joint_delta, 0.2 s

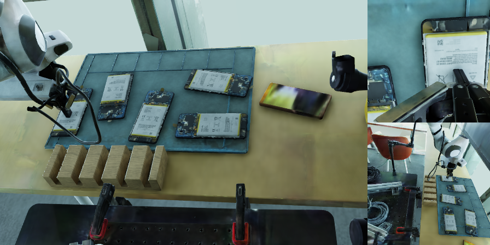R joints 35 51 -5 -92 5 143 28, 581 344 24, -1 -2 -100, -1 100 -2, 0. Camera -4 -198 714, 61 25 -75, 17 -97 -19

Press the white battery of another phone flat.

R489476499488503497486499
